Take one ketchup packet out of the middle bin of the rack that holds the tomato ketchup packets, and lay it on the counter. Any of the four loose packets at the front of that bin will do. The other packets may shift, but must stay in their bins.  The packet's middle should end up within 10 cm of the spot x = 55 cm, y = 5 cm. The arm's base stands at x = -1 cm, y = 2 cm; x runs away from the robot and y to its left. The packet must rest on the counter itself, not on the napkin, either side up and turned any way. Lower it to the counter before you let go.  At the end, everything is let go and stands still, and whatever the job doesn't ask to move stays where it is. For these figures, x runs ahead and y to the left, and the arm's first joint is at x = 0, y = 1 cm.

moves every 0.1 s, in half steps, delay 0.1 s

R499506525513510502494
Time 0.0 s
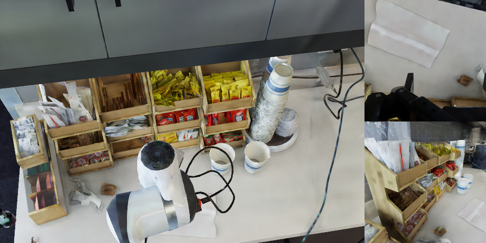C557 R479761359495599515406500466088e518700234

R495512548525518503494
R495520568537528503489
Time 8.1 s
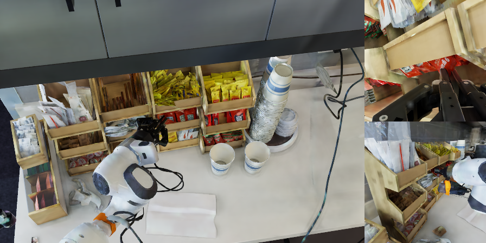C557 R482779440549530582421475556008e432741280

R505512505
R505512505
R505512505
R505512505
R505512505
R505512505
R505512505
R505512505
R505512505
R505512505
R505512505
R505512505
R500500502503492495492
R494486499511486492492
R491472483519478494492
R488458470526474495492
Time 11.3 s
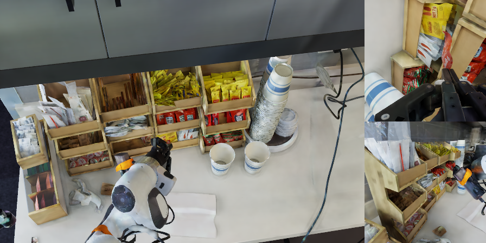C557 R486788417532557576475428565003e452711268

R498566468494522544497
R497546476498516531497
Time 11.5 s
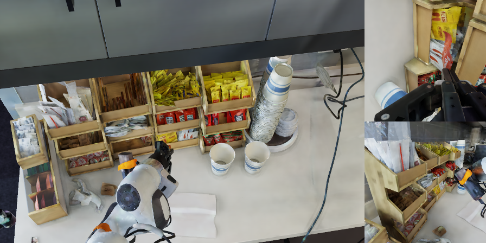C557 R487793415529562573487427567003e456707270

R498538480499514525497
R501532485500512520497
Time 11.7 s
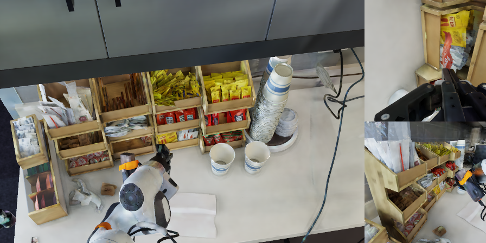C557 R486796413526566571494428569003e459705271

R506530487501512518497
R508526488503512516497
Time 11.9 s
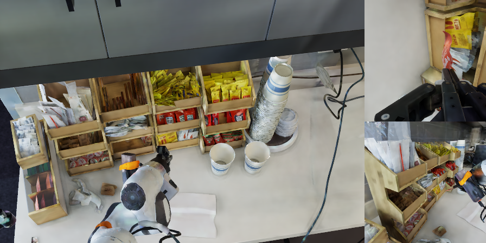C557 R486799413524568569498429570003e460704273

R508522490503512516497
R506520491505510513497
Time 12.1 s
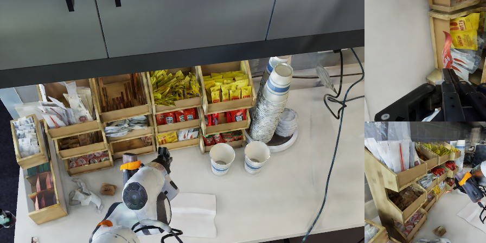C557 R486801412523570568501430571003e462703274

R506518491505510513497
R506518491504510511497
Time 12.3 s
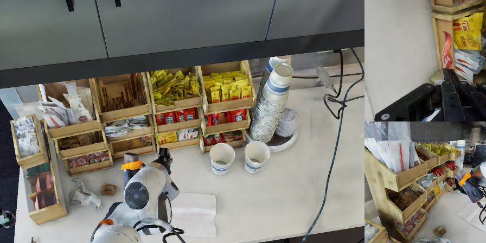C557 R486802412523570567504430572003e463702275

R508512490504510509497
R508508490505508507497
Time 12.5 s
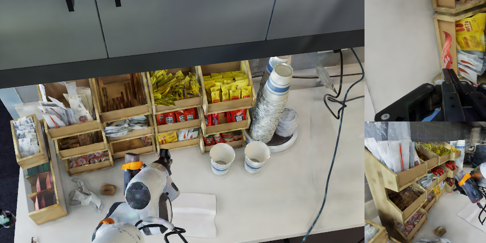C557 R486804412521572567507431572003e464701277

R507502493507508505497
R507500493507506503497
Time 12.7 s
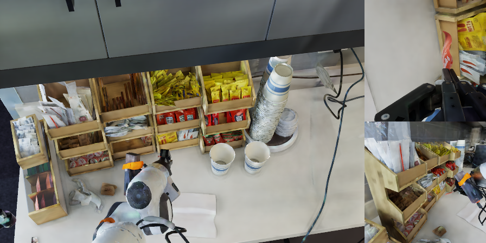C557 R485804412521572566508431572003e465701277

R509500492507506503497
R509498494506506501497
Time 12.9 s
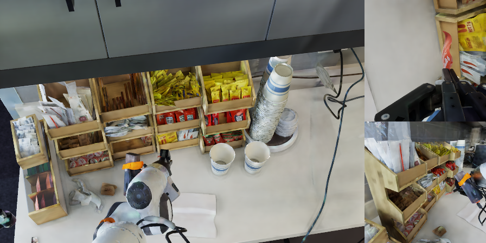C557 R485804412520572566508431572003e465701278

R509500492506506501497
R507500495
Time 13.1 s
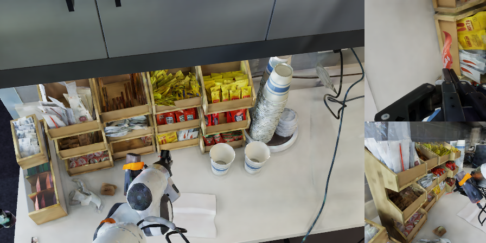C557 R486805411521571567510430571003e465701278

R506498497
R504496499
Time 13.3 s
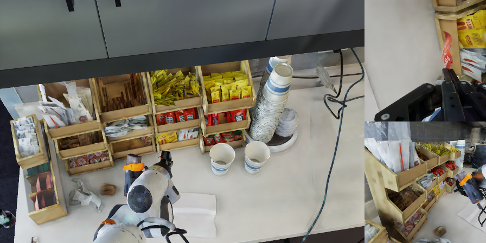C557 R486805411521571568511430570003e465701278

R502496502
R502496502
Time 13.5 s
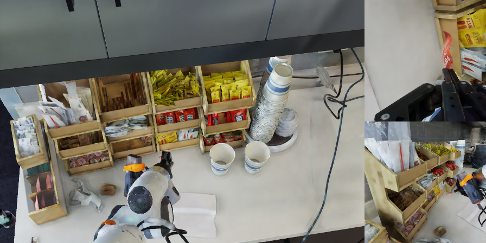C557 R486805410521571568511429570003e465701277

hold
hold
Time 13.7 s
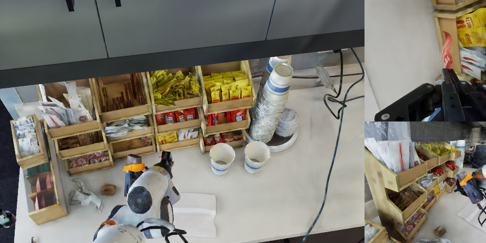C557 R487805411522570568511429570003e464701277

hold
hold
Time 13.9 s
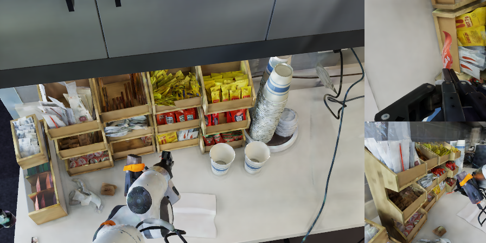C557 R487804411522570568511429569003e464702277

hold
hold
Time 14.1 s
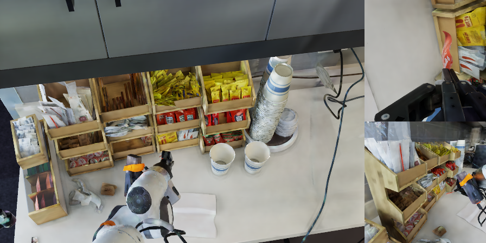C557 R487804411522570568510429569003e463702277

hold
R498524498
R497546496
R499570494
